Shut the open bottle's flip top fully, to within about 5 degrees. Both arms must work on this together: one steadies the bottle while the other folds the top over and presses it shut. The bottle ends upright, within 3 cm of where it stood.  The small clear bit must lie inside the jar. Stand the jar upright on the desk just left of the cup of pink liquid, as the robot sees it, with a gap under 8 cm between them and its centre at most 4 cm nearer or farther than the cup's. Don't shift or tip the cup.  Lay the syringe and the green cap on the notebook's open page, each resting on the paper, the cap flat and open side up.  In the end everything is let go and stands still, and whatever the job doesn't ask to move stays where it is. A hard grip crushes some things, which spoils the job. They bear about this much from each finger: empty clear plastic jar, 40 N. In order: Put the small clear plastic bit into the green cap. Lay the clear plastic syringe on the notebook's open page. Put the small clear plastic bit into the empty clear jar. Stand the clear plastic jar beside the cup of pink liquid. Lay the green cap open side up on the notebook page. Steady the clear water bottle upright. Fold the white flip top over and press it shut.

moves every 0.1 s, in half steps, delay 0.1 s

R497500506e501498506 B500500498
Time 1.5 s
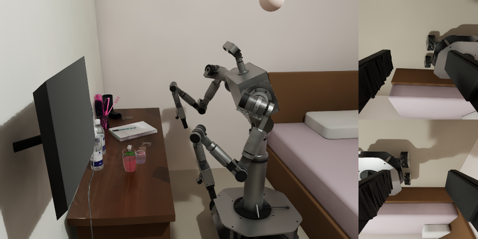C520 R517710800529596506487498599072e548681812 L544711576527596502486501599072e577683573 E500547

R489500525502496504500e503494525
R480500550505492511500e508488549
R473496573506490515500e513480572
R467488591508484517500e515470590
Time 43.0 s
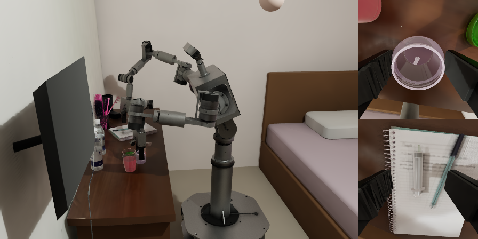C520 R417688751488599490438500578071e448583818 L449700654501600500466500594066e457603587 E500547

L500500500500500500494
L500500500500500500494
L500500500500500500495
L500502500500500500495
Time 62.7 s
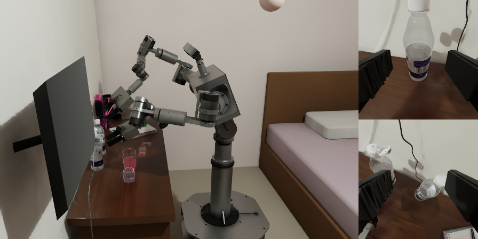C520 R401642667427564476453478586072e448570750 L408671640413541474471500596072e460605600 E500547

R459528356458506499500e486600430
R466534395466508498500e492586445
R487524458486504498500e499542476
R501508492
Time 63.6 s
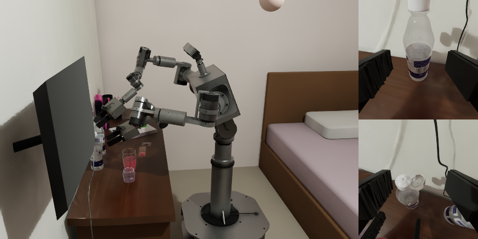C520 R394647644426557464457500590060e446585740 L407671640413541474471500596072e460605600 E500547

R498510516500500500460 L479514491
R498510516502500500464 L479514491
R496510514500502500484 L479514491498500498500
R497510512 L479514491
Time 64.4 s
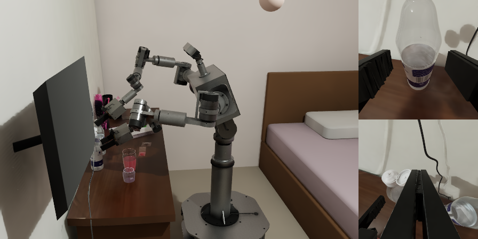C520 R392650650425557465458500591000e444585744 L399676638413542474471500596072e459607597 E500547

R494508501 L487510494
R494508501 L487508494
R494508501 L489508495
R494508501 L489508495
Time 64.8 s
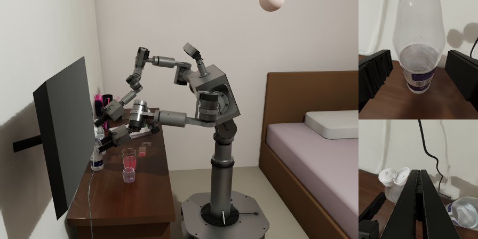C520 R392652650426557465457500590000e443586744 L396678637413542474471500596072e459608596 E500547

R494508499 L488508497
R494506499 L490506497
R496506500 L491506495
R496506500 L493506495
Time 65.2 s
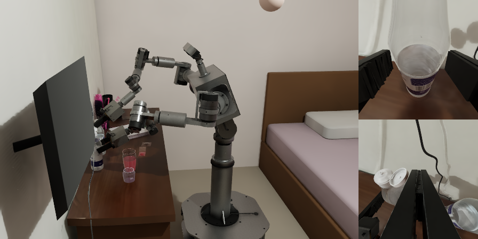C520 R390653650425557465458501591000e443587744 L394679636413542474471500596072e459609596 E500547

R496506500 L492506497
R496504500 L494504497
R496504500 L494504497
R498504498 L494504497
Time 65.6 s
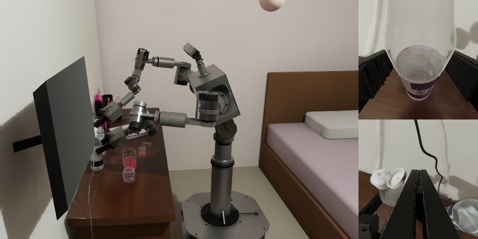C520 R389654650425557465458501591000e443587744 L393680635413542474471500596072e459610596 E500547

R498504500 L496502498
R498504500 L496502498
L496504500
R498502500 L496504500
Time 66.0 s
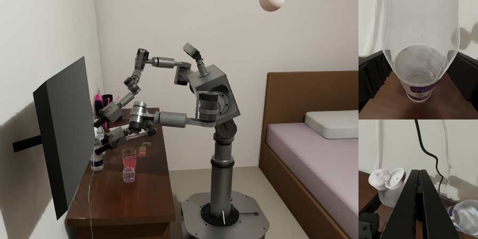C520 R389654650425557465458501591000e443588744 L392681635413542473471500596072e459610596 E500547

R498502500 L496502498
R498504500 L496502498
R498504500 L496504500
R496504500 L496504498
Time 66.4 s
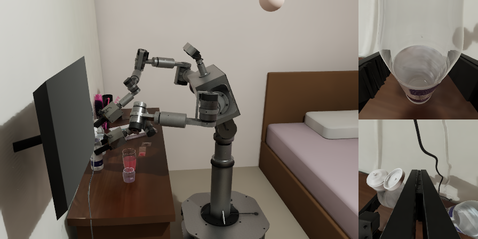C520 R388655650425557465458501591000e443588744 L391681635413542473471500596072e459610595 E500547

L496502498
R498502498 L496502498
R498502498 L496502498
R498504500 L496504500
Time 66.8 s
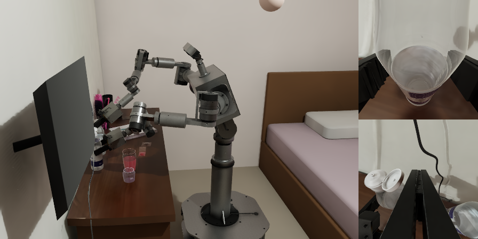C520 R388655649425557465458501591000e443589744 L390682635413542474471500596072e459610595 E500547

L498502500500502500486
L500500500500502500486
L500500498500500500493
L500502498500500500493
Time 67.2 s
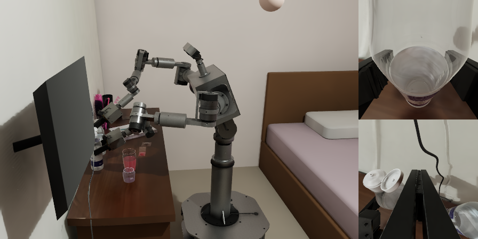C520 R388656649425557465458501591000e443589743 L390682635413542474472500596066e459611595 E500547

L498502500500500500493
L500500500
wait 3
R503490492
R504482486
R504480484502500498500
R504480484
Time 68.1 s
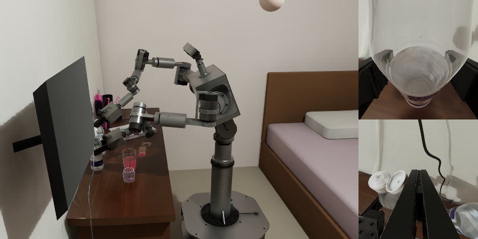C520 R388654648426557465458500591000e443589742 L389682635413542474472500596065e459611595 E500547

R504480480
R504482480
R507488479
R507496477
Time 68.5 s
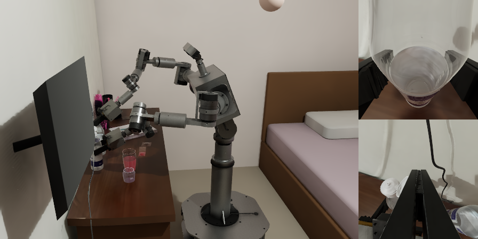C520 R388650645426558466458499591000e445588739 L389682635413542474471500596065e459611595 E500547

R507500473
R505500472
R505502472
R507502475
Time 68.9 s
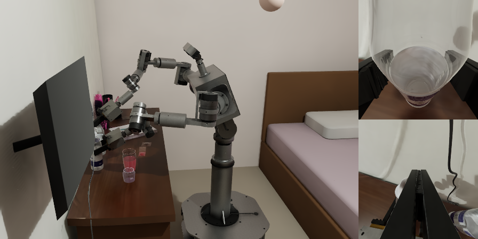C520 R389649639426557466458499591000e448589734 L389682635413542474472500596065e459611595 E500547

R507502475
R505502472
R505506478
R504512486
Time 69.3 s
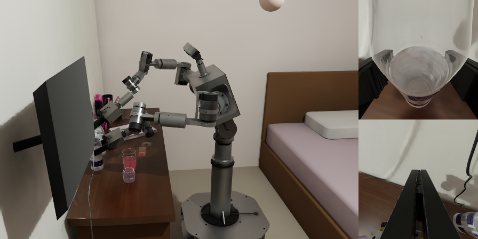C520 R391650634426558466458500591000e451591730 L389682635413542474472500596065e459611595 E500547

R503516494
R502520498
R500512498
R500506500
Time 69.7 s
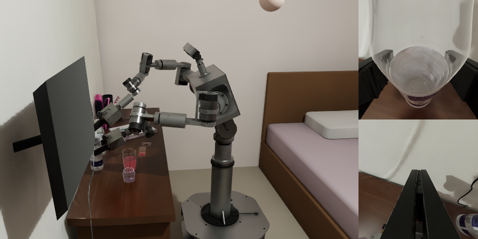C520 R391651632425557465457499591000e452592728 L389682634413542474471500596065e459611595 E500547

R502506500
R502504500 L500502500498500500504
R500492502
R500480502
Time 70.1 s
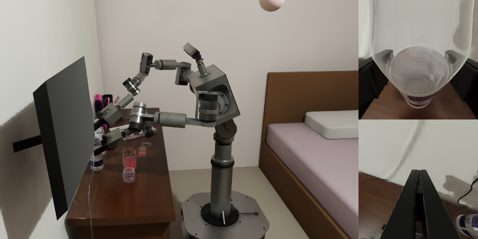C520 R390651633425557466458500591000e452592728 L389682635413542474472501596065e459610595 E500547

R500484502
R500482500
R500476500
R500472498
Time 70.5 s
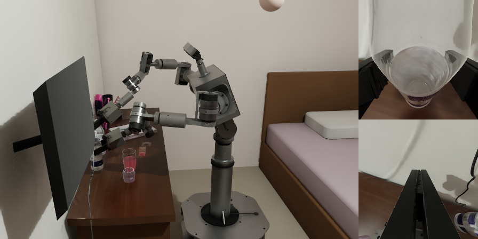C520 R391648633426558466458500591000e452590729 L389682635413542474472501596065e459610595 E500547

R498472498
R498472500e495494507
R500484500e495500507
hold
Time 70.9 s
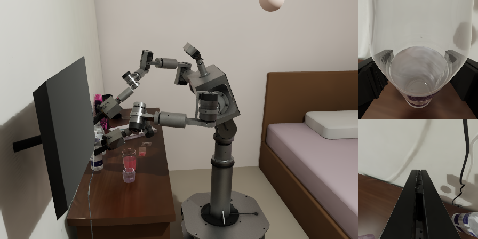C520 R391642633425557466458500591000e452588729 L389682635413542474472501596065e459610595 E500547

hold
hold
L500502500500500500514
L500502500500500500508
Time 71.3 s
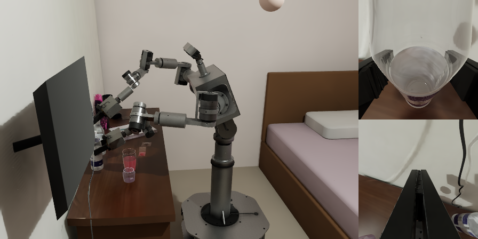C520 R391642633425557466458500591000e452588729 L389682635413542474472501596067e459610595 E500547

hold
hold
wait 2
R504494498500498500540 L508494501
R508486497500498500540 L518486504
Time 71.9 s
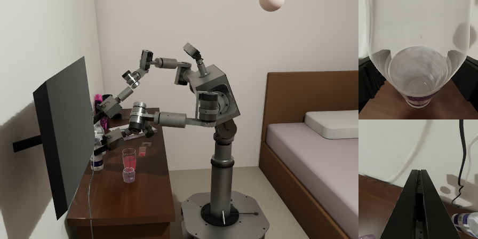C520 R391642633426557466458500591010e452588729 L390682635413541474472501596072e459610595 E500547

R511482495500500500540 L519482506
R509484495500500500532 L515484506
R511484495500500500517 L515486506
R511480495 L519484506
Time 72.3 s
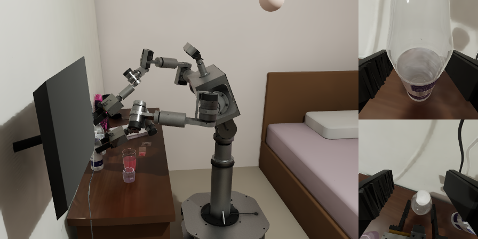C520 R393638632426558466458499591071e453586729 L394678636413541474472501596072e459608596 E500547

R513478493 L519482506
R513478493 L519482506
R513478493 L519482506
R513480493 L519482508
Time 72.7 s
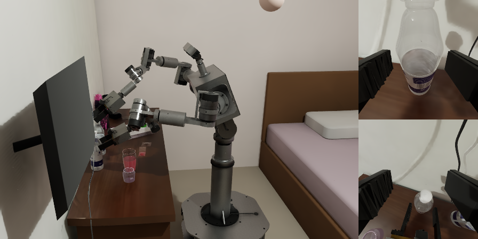C520 R396633631426558466458500591071e454584728 L398674637413541474472501596072e459606596 E500547

R511482493 L517484506
R504490496 L510492503
hold
hold
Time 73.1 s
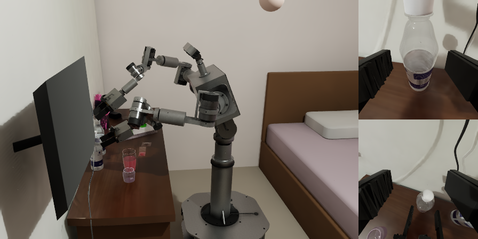C520 R397631630426557465457500591071e455583727 L400671638413541474472501596072e459604596 E500547

hold
hold
hold
hold
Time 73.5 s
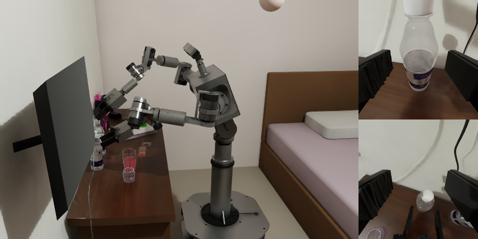C520 R397631630426557465457500590071e455583727 L400671638413541474472501596072e459604596 E500547

hold
hold
hold
hold
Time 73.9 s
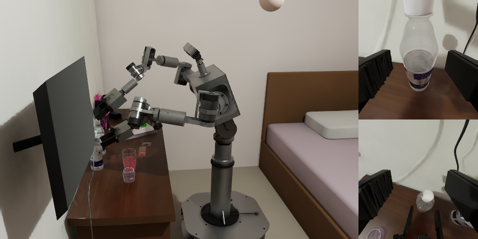C520 R397631630426557465457500590071e455583727 L400671638413541474472501596072e459604596 E500547

hold
hold
hold
hold
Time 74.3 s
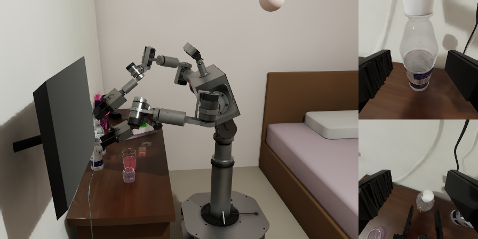C520 R397631630426557465457500590071e455583727 L400671638413541474472501596072e459604596 E500547

done
